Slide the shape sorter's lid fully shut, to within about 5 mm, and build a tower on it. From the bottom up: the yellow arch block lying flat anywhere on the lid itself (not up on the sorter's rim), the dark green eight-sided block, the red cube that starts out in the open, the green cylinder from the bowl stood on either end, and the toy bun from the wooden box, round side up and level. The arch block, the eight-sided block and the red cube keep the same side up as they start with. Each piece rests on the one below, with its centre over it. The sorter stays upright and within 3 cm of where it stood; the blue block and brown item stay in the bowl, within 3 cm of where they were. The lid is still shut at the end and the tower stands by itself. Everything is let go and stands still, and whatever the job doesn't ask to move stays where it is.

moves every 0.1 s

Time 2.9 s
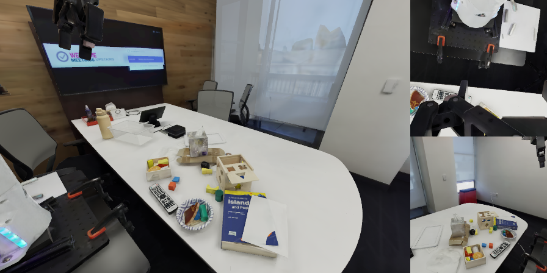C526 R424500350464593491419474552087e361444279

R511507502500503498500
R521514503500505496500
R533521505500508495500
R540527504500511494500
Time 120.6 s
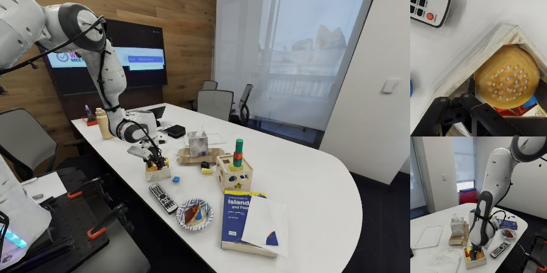C526 R428642430500600500412500547070e401480381

R500459496
R512450496499500500490
R524446495
R540443491498501500490
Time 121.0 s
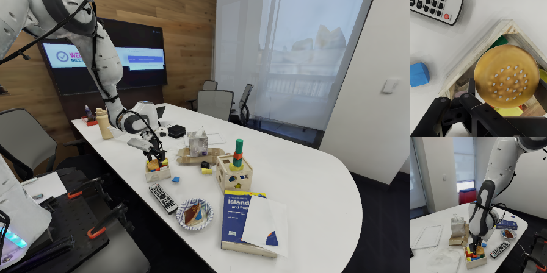C526 R432630430499600499412500548070e401471376

R552442488498500501490
R560444486498500501490
R565446485498500501490
R567449486498500501490
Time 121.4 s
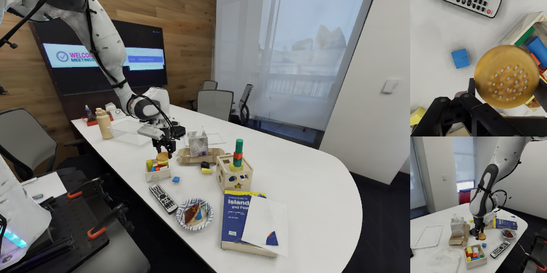C526 R449614424497600496413499549070e404462367

R568451489498500501490
R569453491498500500490
R570455491498500500490
R571457490498500500490
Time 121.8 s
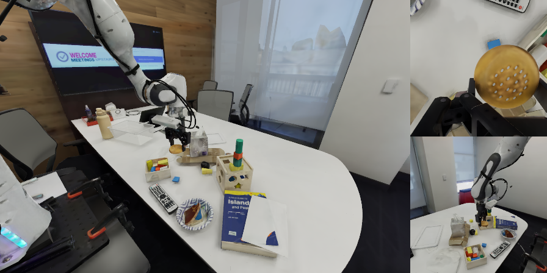C526 R468600419495600494414498551070e409458360

R572458489497500500490
R566464491
R559469493
R553474495498499499490
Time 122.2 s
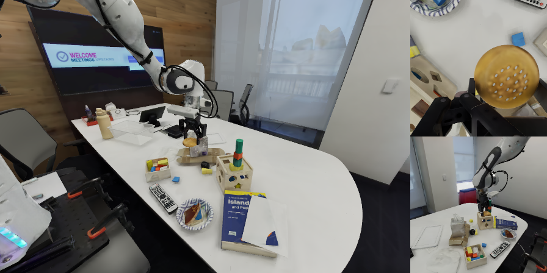C526 R485589414493599493415498552070e413457356

R540482498498499498490
R541484498497499498490
R544485498497499498490
R550484496497499498490
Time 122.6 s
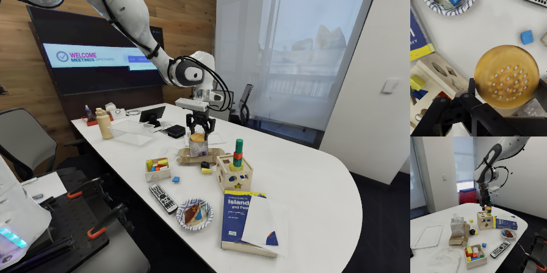C526 R494582411492599492415497553070e416457354

R546488498497499498490
R548489497497499498490
R550489497496499498490
R554488496496499498490
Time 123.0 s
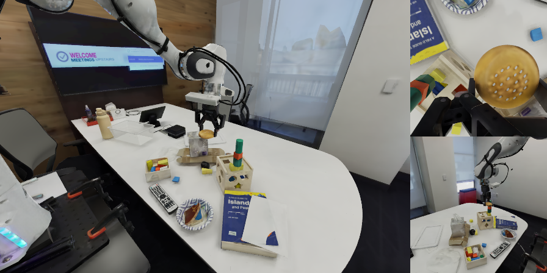C526 R504577408491599491416497554070e420460354

R548491498497499498490
R550492497497499498490
R552492496496499498490
R556491496496499498490
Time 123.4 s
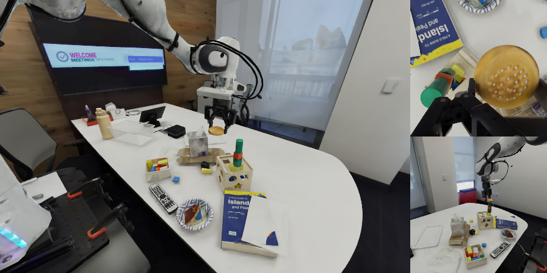C526 R515572405489599490416496554070e425464354

R549494498496499497490
R551497497497499497490
R552499497496499498490
R552500497496499498490
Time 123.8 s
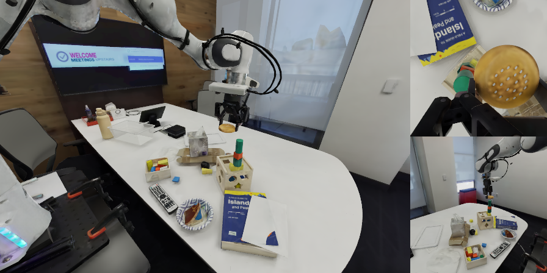C526 R526568402489599489416497554070e431470354

R549508498497499498490
R544517500497499497490
R533519504498499497490
R523523507498499498490
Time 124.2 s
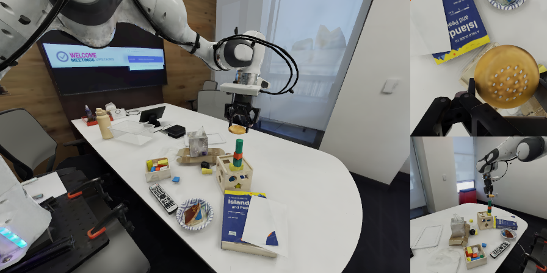C526 R535569399489598487416498555070e437477354

R516522509
R513519510
R511518509
R511517508
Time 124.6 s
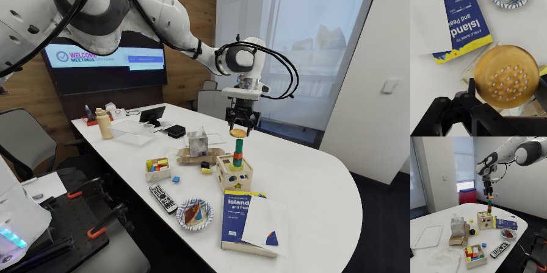C526 R536573400489598485416499554070e439481355

R510516507
R511516508
R511517508501500497490
R511517509501500497490
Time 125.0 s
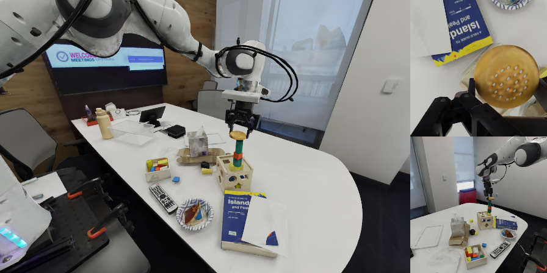C526 R535575399488598484416498554070e439482356

R512515509501500497490
R512513509502500496490
R512511510502500496490
R512510510502500496490
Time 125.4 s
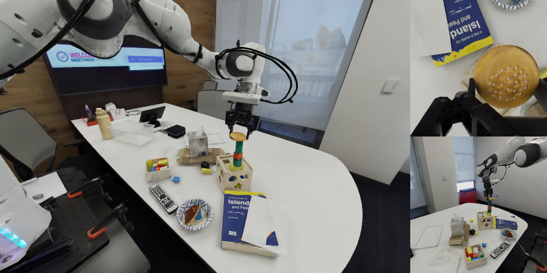C526 R535576399488598484416499554070e439483356

R511510509502500497490
R511510509502500497490
R509509508
R508506506
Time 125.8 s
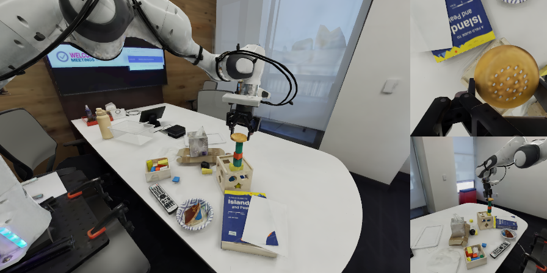C526 R537578401490598486416499554070e440484356

R505503504
R503500502
R501498501
hold
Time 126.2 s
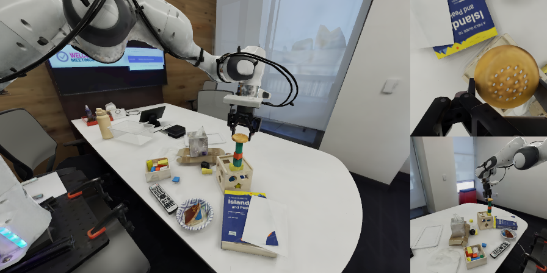C526 R539579402491599486415500553070e441486356

R498499500
R498500499
R497500499
R498500498
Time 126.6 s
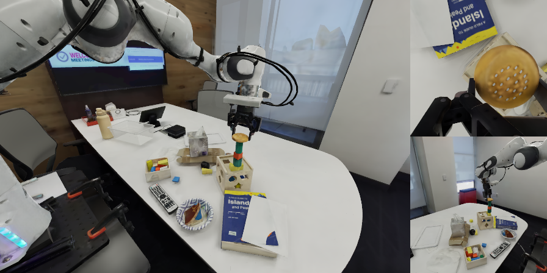C526 R539579402491599486416500554070e441486356

R498500498
R498500498
R498500498
R498500498
R498500498
R498500499
hold
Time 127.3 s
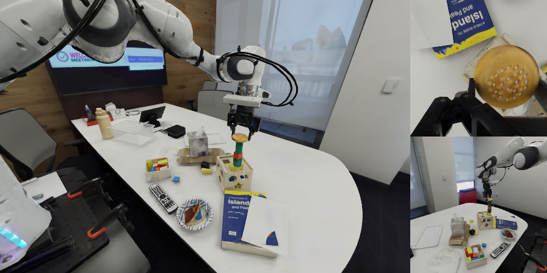C526 R538579402491599486416500554070e441486356

hold
hold
R499500499499500500517
R499499499499500500517
R499499499499500500517
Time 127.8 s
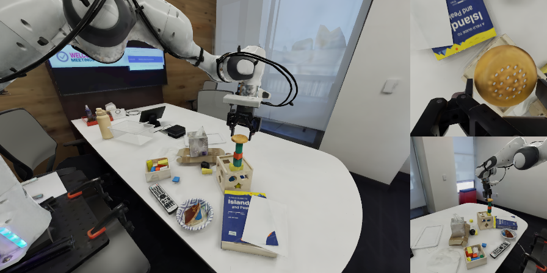C526 R538579401490599486416500554079e441486356

R500499500500500499512
hold
hold
hold
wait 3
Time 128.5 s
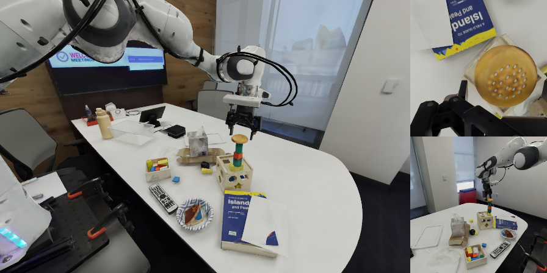C526 R538579402491599486416500554087e441486356

hold
hold
R499492498
R499486498
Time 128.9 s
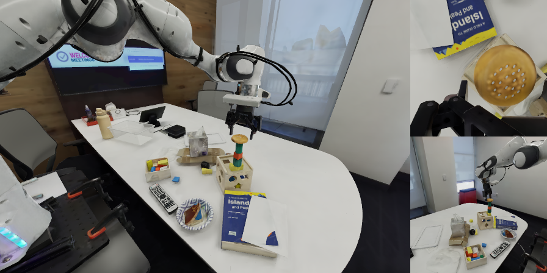C526 R538578402491599486416500554087e440485356

R498480498
R497477498
R492475495
R487475492
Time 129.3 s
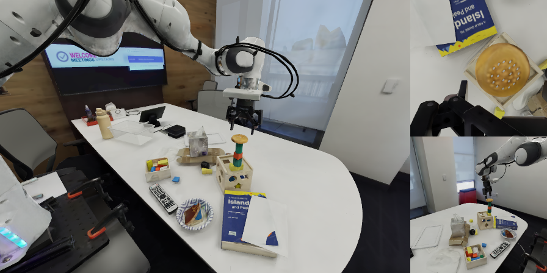C526 R538572402493599487416501554087e439481355

R474471484
R463467478498500503500
R455465474
R452463473
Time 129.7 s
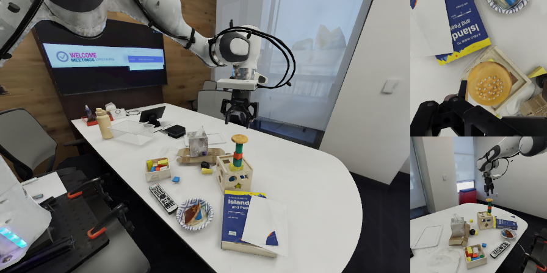C526 R530563397491599485416501554087e433470353

R460470477
R468478481
R480488487
R490496491
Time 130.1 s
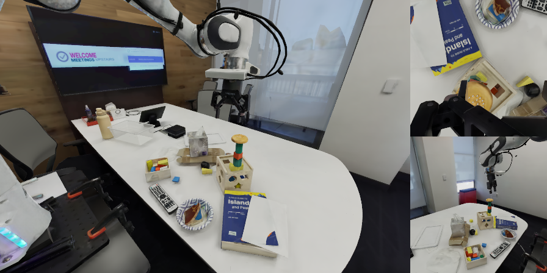C526 R521556392490598485416499554087e425459348

R498500495
R502501497
R504500499
R505498500
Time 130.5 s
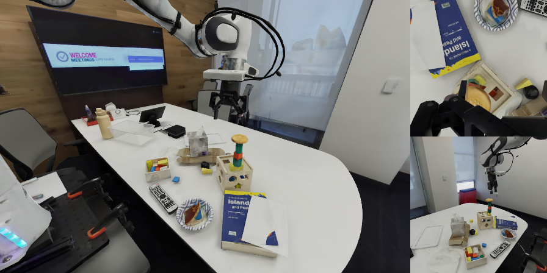C526 R520557391490598485416499554087e424458347

R505497500
R504497501
R503498501
R502499501
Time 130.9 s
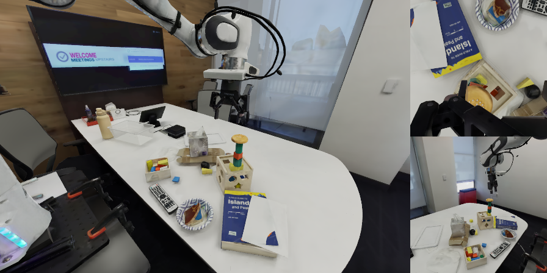C526 R520556391491598485416500554087e424458347

R502499502
R502499502
R502499501
hold
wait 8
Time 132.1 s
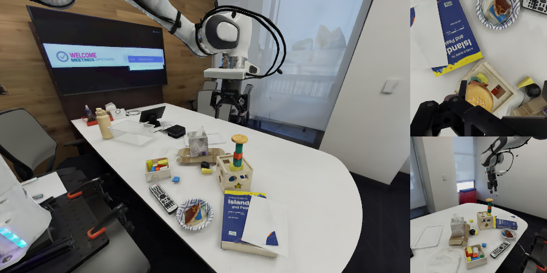C526 R521556391491599486416500554087e424458348

hold
hold
hold
hold
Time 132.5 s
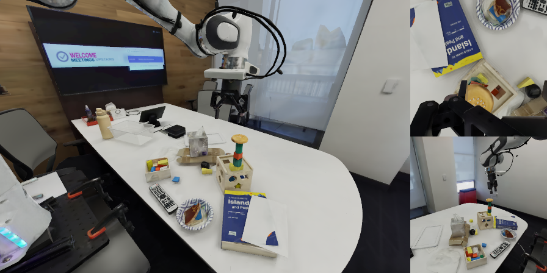C526 R521556391491598485416500554087e424458348

hold
hold
hold
hold
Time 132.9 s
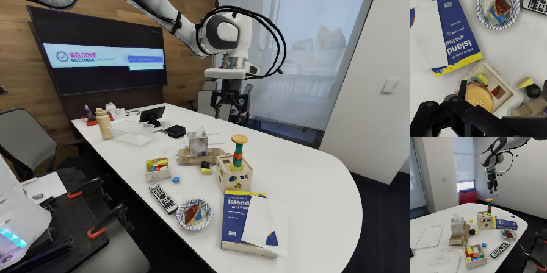C526 R521556391491598485416500554087e424458348

hold
hold
hold
hold
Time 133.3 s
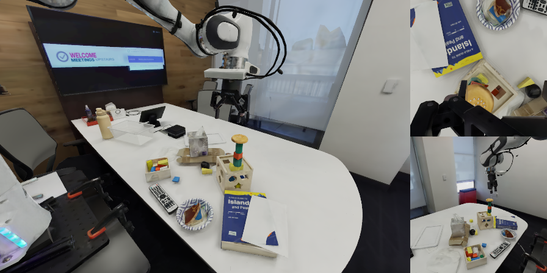C526 R521556391491598485416500554087e424458348

hold
hold
hold
hold
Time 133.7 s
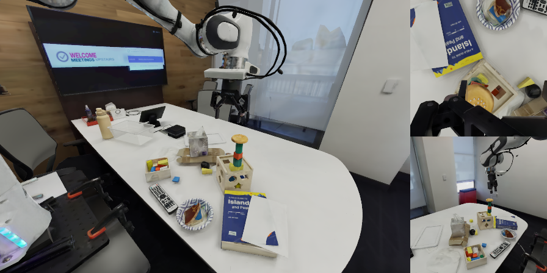C526 R521556391491598485416500554087e424458348

done
